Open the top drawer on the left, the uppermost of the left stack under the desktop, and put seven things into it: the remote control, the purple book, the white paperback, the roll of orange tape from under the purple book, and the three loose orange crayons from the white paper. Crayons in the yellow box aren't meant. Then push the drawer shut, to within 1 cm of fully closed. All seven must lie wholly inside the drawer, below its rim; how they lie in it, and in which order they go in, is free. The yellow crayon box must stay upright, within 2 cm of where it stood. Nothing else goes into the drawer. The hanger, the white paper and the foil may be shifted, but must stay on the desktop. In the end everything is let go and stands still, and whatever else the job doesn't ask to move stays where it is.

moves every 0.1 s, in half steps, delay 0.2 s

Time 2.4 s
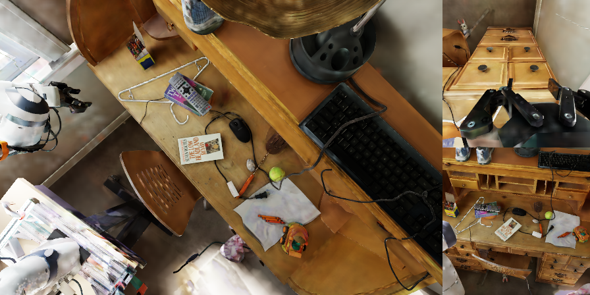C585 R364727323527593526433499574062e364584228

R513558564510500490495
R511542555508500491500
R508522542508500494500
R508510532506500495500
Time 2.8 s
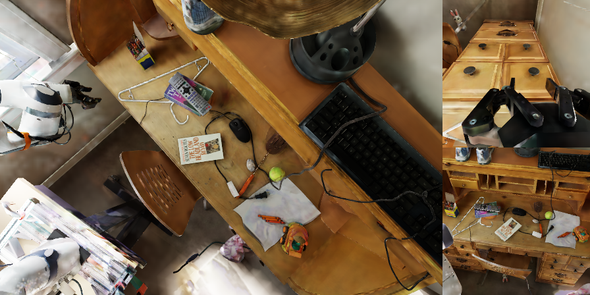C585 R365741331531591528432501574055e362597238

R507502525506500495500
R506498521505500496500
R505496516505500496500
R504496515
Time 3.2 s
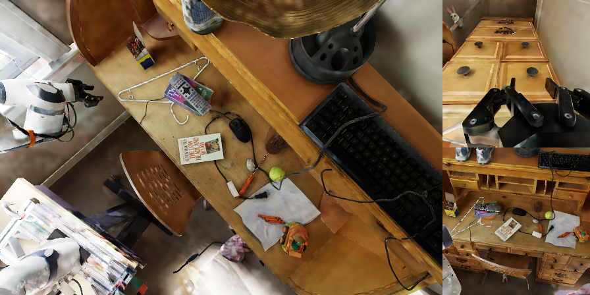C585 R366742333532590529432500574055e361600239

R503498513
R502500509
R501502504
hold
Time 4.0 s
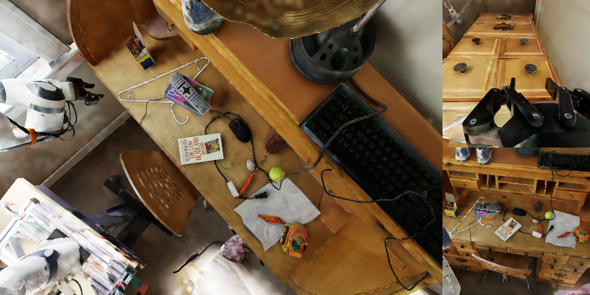C585 R366742335534589531432500574055e360601240

R502512506
R504526512
R510550522
R514572533
R516584539
R517590543
R515580541
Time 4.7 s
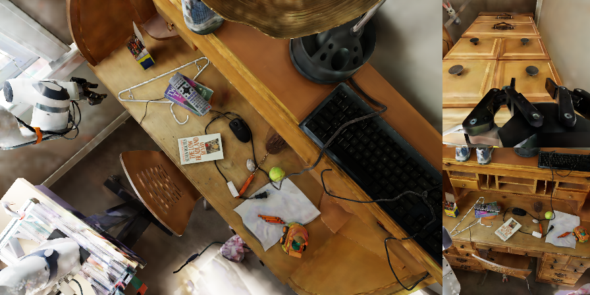C585 R368749338534589530433501574055e360608243

R514570540
R510552535
R508538529
R505522522
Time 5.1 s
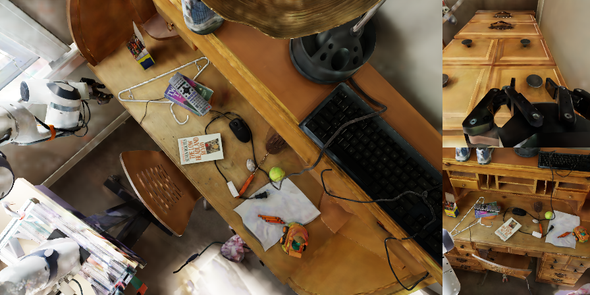C585 R371760342535589530434501575055e361618246

R503512516
R502504509
R502502506
R501502504498498504460
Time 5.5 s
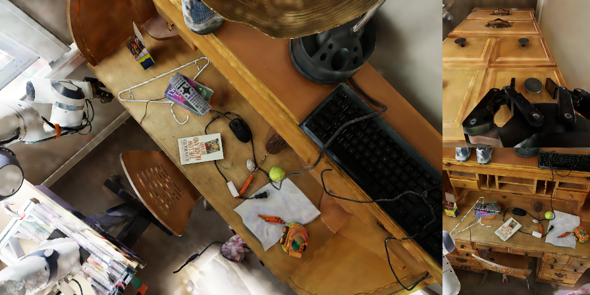C585 R371762344535588531433500574055e361622247

R501504502498498504460
R501504502498498504460
R500504500497498503460
R502502499498500501466
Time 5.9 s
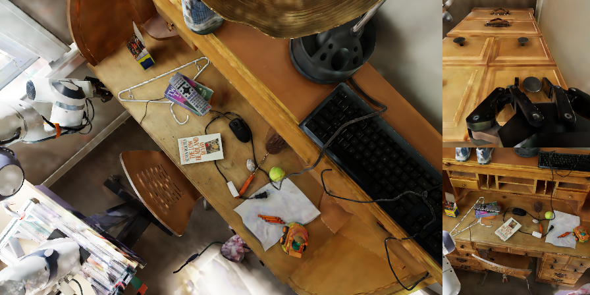C585 R371762344535589531433500574038e361623247

R502502499498500501467
R502502499498500501467
hold
hold
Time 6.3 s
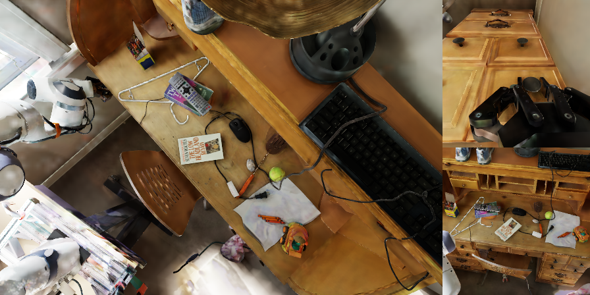C585 R371762345534589531433500574033e362623247

hold
hold
hold
hold
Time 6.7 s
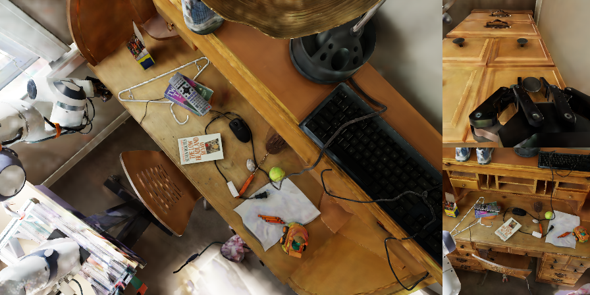C585 R371762345533589531433500574033e362623247

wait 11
R486502486
R471502470
R443502446
R416502421
R377502386
R347502358
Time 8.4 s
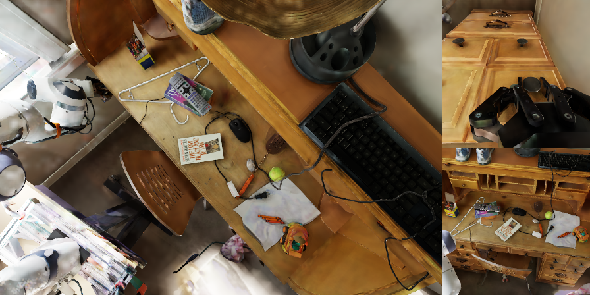C585 R370762343534589531432500574033e360621246

R326502337
R314502326
R310502324
R312502328
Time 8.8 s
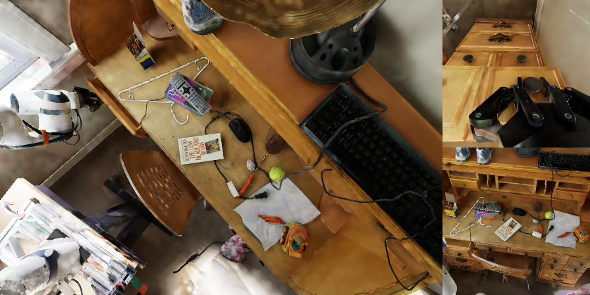C585 R356762331536588531433501574033e351615245

R323502337
R336502347
R352502365
R368502378
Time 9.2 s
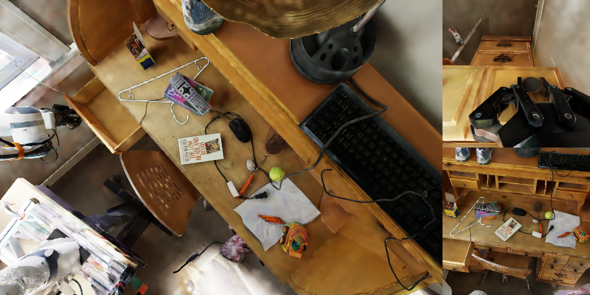C585 R332762309536588530433502574033e336606241

R391502400501500507490
R409502416501500507490
R425502429501500507490
R431502437501500507490
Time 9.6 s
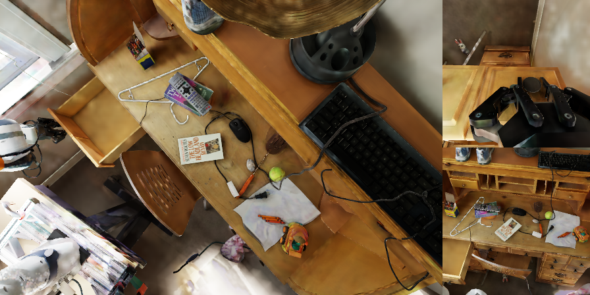C585 R319762297536588530433502574033e329603238

R445502447501500507490
R455502457501500507490
R463502463
R466502468
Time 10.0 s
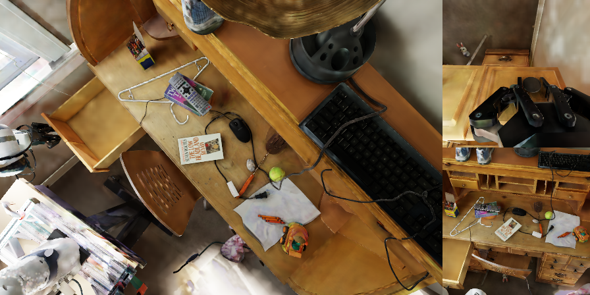C585 R314762292536588530433502574033e326602236

R468502469
R468502469
R468502469
R468502469
R468502469
R468502469
R468502469
R468502469
R468502469
R500500500500500500490
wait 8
Re497500500
Re500500500
Re500500500
Re500500500
hold
hold
hold
hold
R500500500500500500519
R500500500500500500519
R500500500500500500519
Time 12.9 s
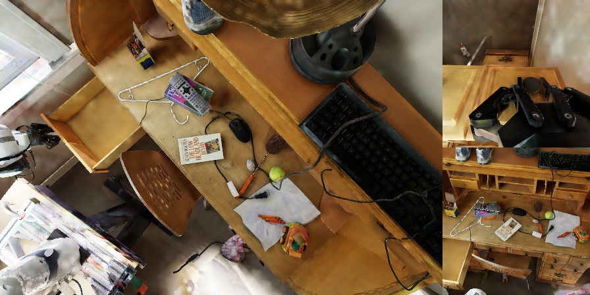C585 R314762292536588530433502574033e326603236

R502498499500500500512
R500496497
R502492499
R502492499
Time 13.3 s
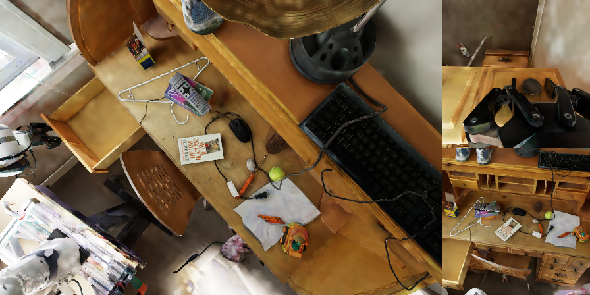C585 R313763292536588530433502574052e326603237

R502492499
R502492499
R502492499
R502492499
R500492497
R501476492498498501500
R500460484495498504500
R497426471493494508500
R494396461490492513500
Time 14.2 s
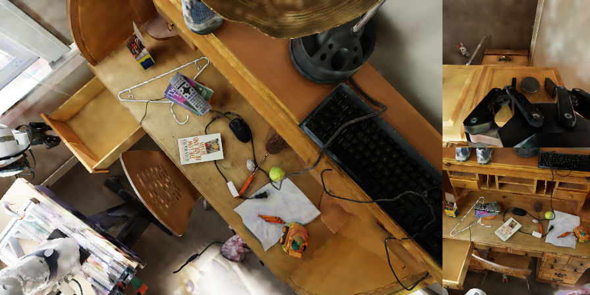C585 R313762293536588530432502573052e326602236

R493358447487490516506
R494330435484488518506
R533324445485498520506
R573330454487508518500
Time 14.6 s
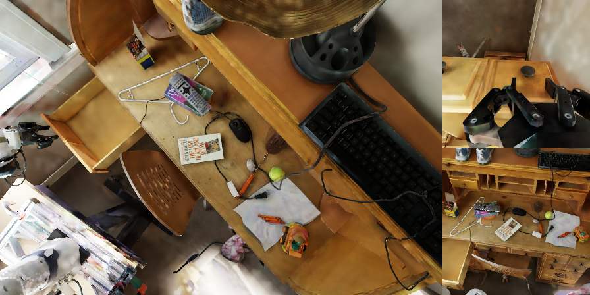C585 R311746289528592527429501570058e333588229

R626366478490522516500
R657400494493532513500
R670426507494540512500
R667442517494542512500
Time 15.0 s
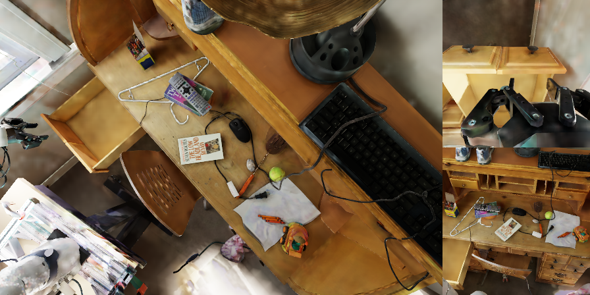C585 R322726288522595521434499575059e344573217

R661448522494542512500
R657448525496542511500
R656448528496544511500
R657446533495544509500
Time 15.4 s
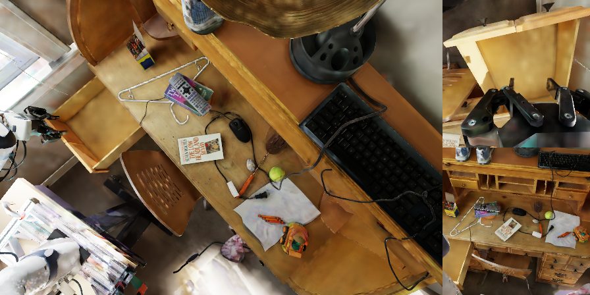C585 R350716292521597514452497588059e355567210

R658446537493544508500
R659446541492544509500
R658450543492544509500
R657452545492546509500
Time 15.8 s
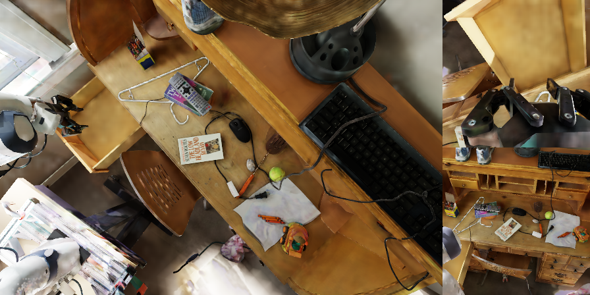C585 R380706298517598509478495597059e363565205

R657460548492546509500
R659470554492548509500
R663482556491552508505
R669490559491554508505
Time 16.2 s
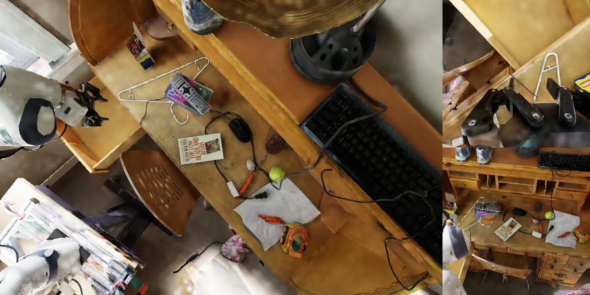C585 R405696303516599505502495600059e369567206

R671500563492558506507
R672508564493562503500
R664518563493564501508
R654526564494564499505
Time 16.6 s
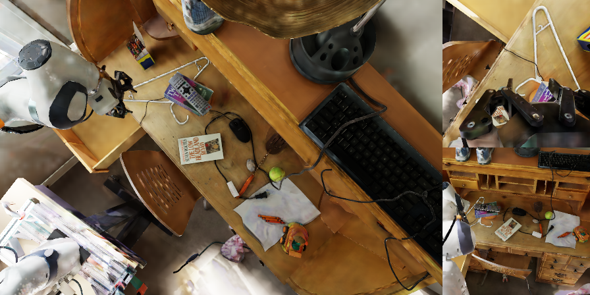C585 R429692308514599500524496597066e376572211

R636530560494558499507
R622530556496554498500
R601528549496546498506
R585526545496542498500
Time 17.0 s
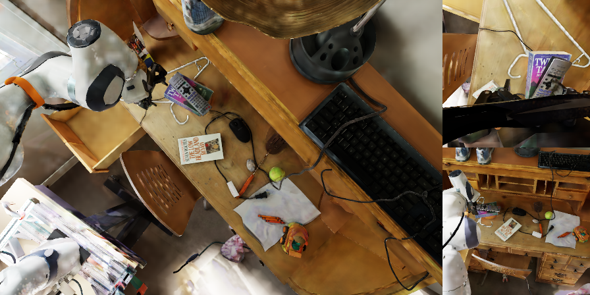C585 R452691314515599496550496586075e384583220

R563522537496532501500
R547522529496526501500
R528520521497520503500
R513520516497514503500
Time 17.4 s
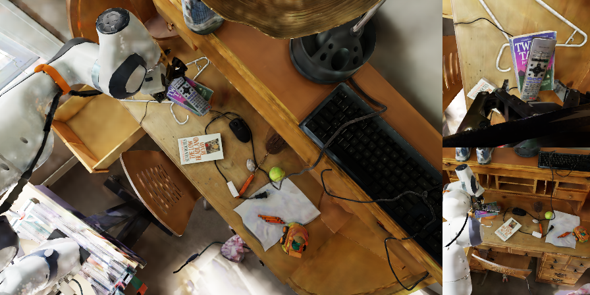C585 R466692319516598493565495576079e390595226

R503518510495512504500
R499516506495510504500
R498514504495510504500
R497516503497508503500
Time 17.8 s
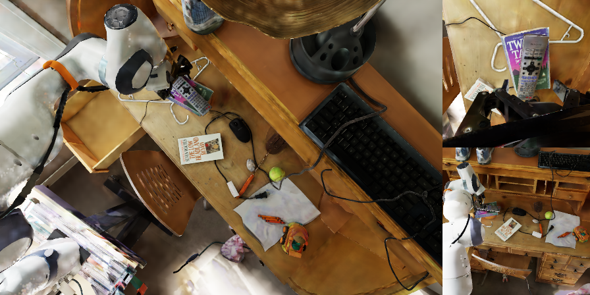C585 R468693320516598493566495575079e392599228

R498514504498506501500
R499508506
R499500506
R498494504
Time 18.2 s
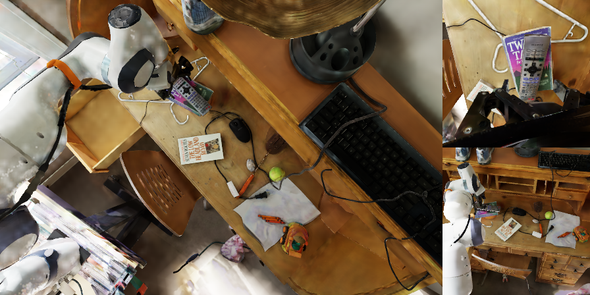C585 R467696320515598490569497572079e392601229

R498494504
R496496501
hold
hold
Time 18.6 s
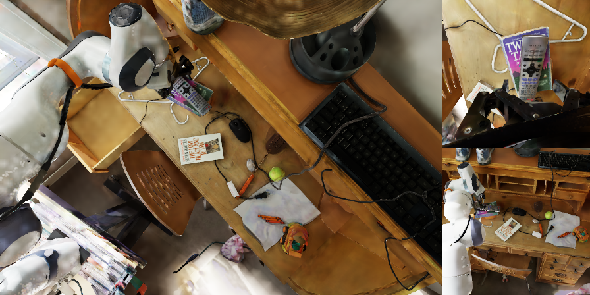C585 R468695321515598491569496572079e392602229

hold
hold
hold
hold
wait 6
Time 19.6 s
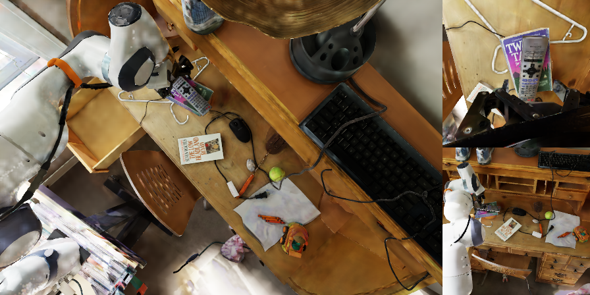C585 R467695321515598490569497572079e392602229

R502496499
R502496499
R510510500500502500500
R517526499
R527552499500504500500
R534576498500506500500
R535586502
